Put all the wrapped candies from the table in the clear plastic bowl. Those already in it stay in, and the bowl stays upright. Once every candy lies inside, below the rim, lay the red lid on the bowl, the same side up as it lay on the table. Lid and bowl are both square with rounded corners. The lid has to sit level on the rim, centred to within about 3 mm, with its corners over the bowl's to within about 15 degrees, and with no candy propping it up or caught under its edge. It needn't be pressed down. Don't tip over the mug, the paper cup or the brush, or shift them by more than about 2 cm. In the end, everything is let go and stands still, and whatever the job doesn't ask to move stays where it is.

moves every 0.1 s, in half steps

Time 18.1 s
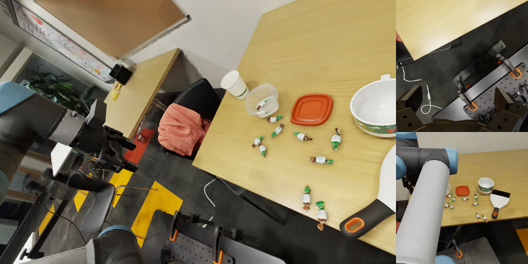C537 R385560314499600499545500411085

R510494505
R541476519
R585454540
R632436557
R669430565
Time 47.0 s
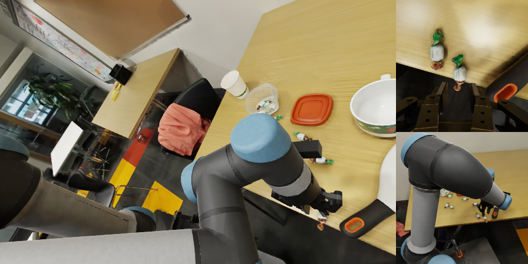C537 R470629278495599484596501473028

R495480497498450501500
R495486497500464500500
R498494501500484500500
hold
hold
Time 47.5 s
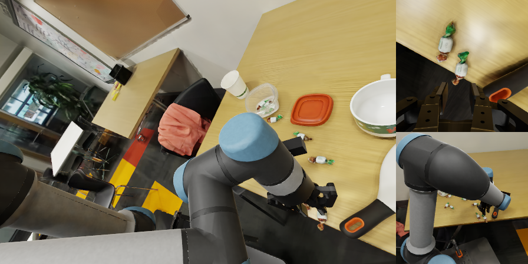C537 R470627277498599483600501492028

hold
hold
R500512500500500500509
R500524500500500500509
R502534499500500500509
R502536501
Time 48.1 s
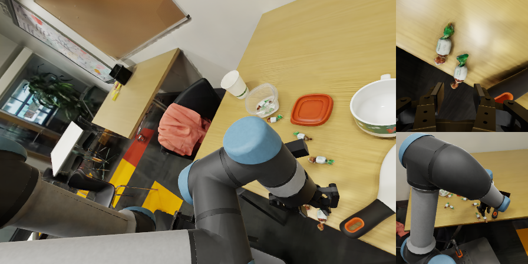C537 R470630277499599483600500492037

R502536499
R500534500
R499532498
R499532498
R499532496
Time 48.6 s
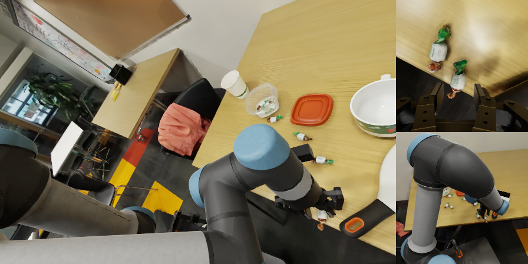C537 R471637277499599483600500492037

R497530497
R497526497
R498518499
R498510499
R498506501
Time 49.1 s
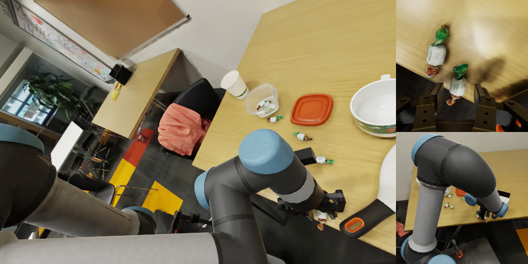C537 R470640277498599483600500492037

R498504501
R500504500500500500493
R500504500500500500493
R500502500500500500463
R499502502500500500469
R501500502500500500472
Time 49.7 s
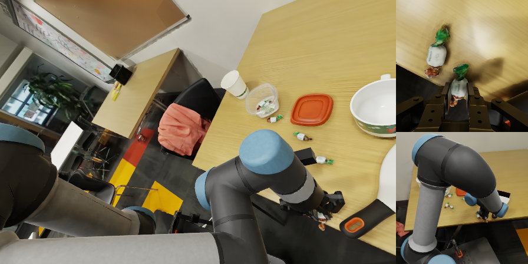C537 R470641277499599483600500492018

R501500502500500500482
R500488500500500500482
R500476500500500500482
R500466500
R502464499
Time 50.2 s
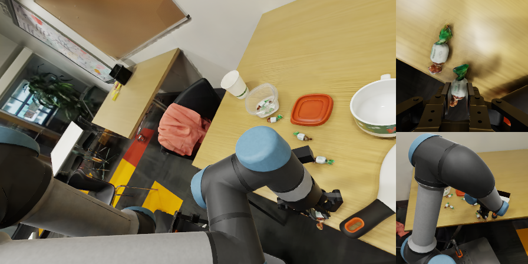C537 R470637277498599483600501492018

R502462501
R502472501
R502482501
R504492501
R504494501
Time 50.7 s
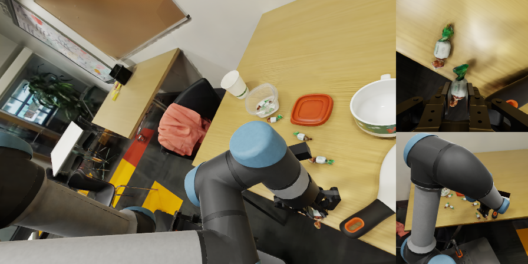C537 R470633277498599483600501492018

R504496501
R502496499
hold
hold
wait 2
R507496523
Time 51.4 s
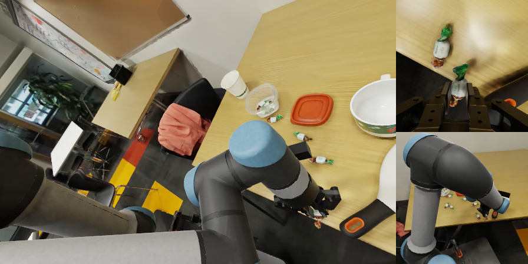C537 R470633278498599483600500492018

R523486585504496499490
R537472673510490497490
R530460756516484497490
R500452811516482499490
R488470712511488501490
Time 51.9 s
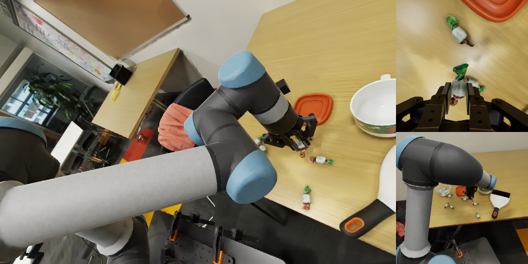C537 R475624324502600492600499502018

R459470714511488501490
R435468717511488503490
R441470695509490503490
R438480643506492505490
R453488593503496503490
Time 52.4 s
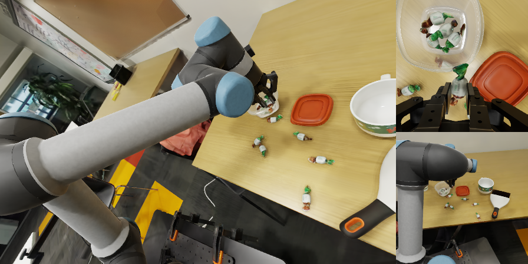C537 R464617362501600499600500509018

R461492578
R487504519
R498508499
R496508499
R498508499
R498508499
R498506501
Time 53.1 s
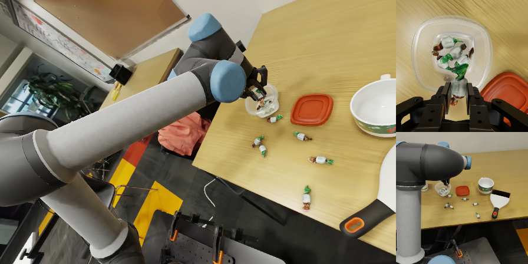C537 R461617368500600500600500510018

hold
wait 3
R494504508
R488508516
R485514521
R487520520
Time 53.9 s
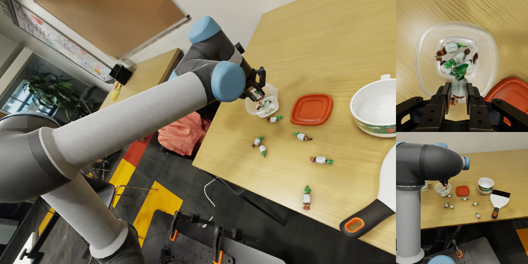C537 R459619371499600500600501510018

R491518517
R492522515
R494524514
R493530512
R497520509
